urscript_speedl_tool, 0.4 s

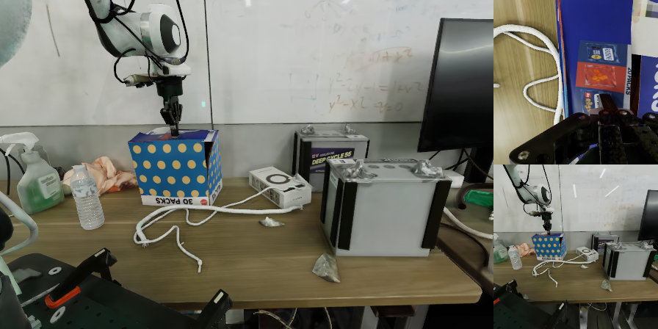R -233 178 803, 0 100 1, 8 -1 100, 0. Camera 425, 0 34 94, 100 1 0

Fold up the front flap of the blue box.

speedl(in_tool([0.000, 0.007, -0.091, 0.01, 0.00, 0.01]), a=5)
rq_move(139)
